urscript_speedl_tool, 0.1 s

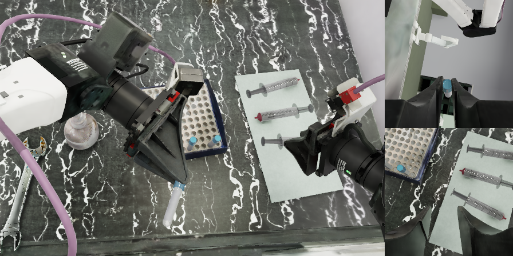R 272 539 236, -45 51 73, 85 1 52, 36. L 51 447 132, 83 12 -55, 18 -98 6, 14. Camera 703, 13 90 41, 99 -14 0

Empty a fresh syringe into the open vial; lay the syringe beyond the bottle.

speedl(in_tool([0.000, 0.000, 0.000, 0.00, 0.00, 0.00]), a=5) # right
rq_move(153) # right
speedl(in_tool([0.020, 0.066, 0.000, 0.00, -0.01, -2.09]), a=5) # left
rq_move(255) # left
